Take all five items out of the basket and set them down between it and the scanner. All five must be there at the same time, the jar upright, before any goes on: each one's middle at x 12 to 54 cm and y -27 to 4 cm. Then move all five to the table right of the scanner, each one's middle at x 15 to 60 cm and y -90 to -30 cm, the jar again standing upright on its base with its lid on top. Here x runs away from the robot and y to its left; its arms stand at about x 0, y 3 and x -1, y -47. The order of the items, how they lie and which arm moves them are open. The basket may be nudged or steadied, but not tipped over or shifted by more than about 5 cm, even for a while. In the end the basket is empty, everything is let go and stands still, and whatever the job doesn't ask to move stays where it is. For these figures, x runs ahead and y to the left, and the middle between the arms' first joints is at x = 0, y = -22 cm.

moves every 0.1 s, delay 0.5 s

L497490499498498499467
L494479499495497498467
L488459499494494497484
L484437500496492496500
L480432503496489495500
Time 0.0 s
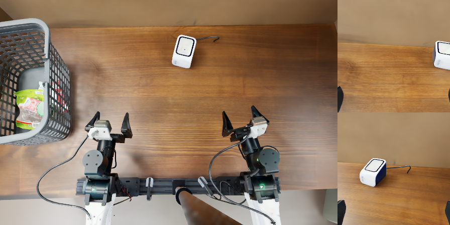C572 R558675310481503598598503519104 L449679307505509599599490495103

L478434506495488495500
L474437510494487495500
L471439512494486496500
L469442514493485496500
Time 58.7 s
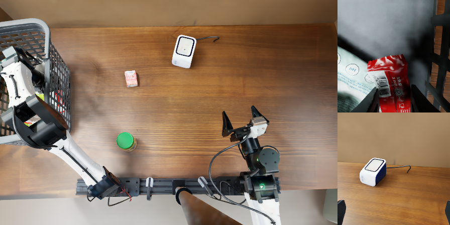C572 R558675310481503598598503519104 L380705343502598518598495518030

L488472501506498506500
L489476501505498505500
L490485501503498504500
L493494501501499503500
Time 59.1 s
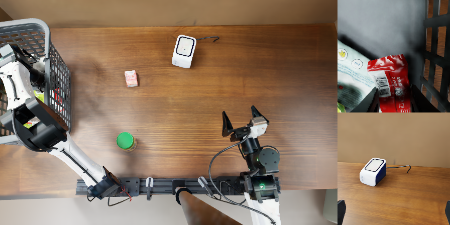C572 R558675310481503598598503519104 L380703343502598520598495517030

L496499501
L497499501
L497499501
hold
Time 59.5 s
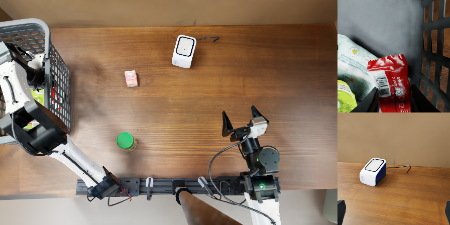C572 R558675310481503598598503519104 L378696343498597524598498518030

L500502500
L500502500
L500502500
L500502500
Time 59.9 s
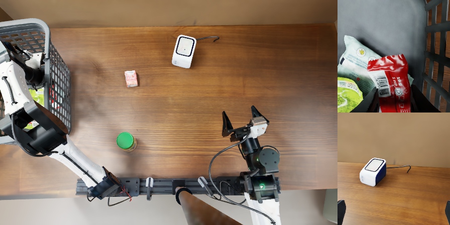C572 R558675310481503598598503519104 L377696343496597525598499519030

L501502500
L501502500
L501503500
L501489497502499501500
L501475494505499503500
L497454489509499506500
L494437484512498508500
L489431480513498510500
L487435479512499509500
L489438480511501509500
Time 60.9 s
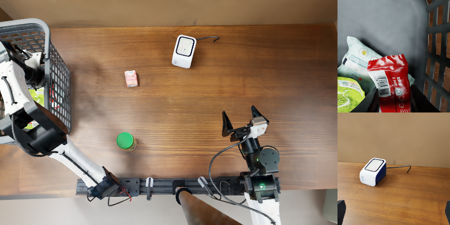C572 R558675310481503598598503519104 L377694343495597525598500519030

L490436482511503510500
L499431484512504512500
L506426485513505513500
L520428488512507512500
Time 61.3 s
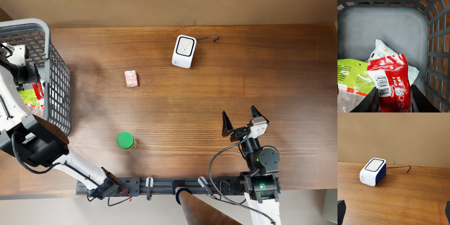C572 R558675310481503598598503519104 L372672338482591538597509524030

L530431491511509511500
L543442497510510509500
L553450503509512507500
L558465507506512504500
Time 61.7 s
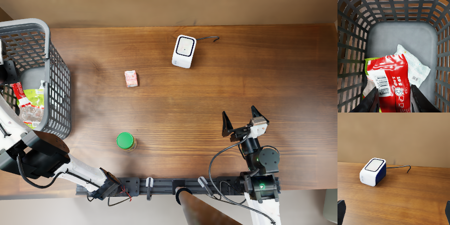C572 R558675310481503598598503519104 L369652332471583548595518525030

L553475507504510502500
L548484505502508500500
L533491504501505499500
L532496503500504498500
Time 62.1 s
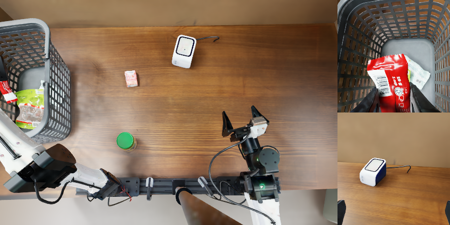C572 R558675310481503598598503519104 L379631329466573559594527521030

L537499503499504497500
L546501504499506496500
L535501502499504497500
L532512502496503495500
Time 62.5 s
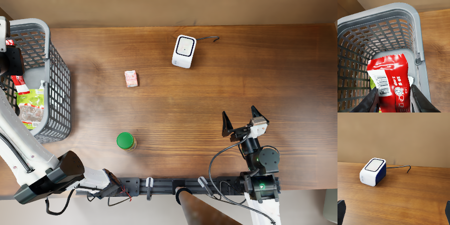C572 R558675310481503598598503519104 L395624332472570565595528511030

L533524504493503493500
L539533507490504491500
L529527504492502493500
L527529503491501494500
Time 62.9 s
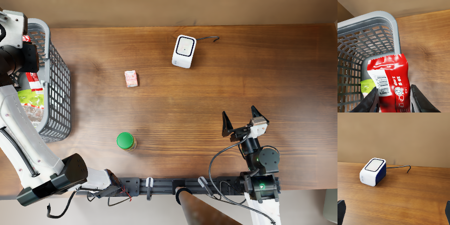C572 R558675310481503598598503519104 L406622333477570568596527505030

L527535503489501493500
L532540504488501493500
L524532502490500494500
L523535501489500494500
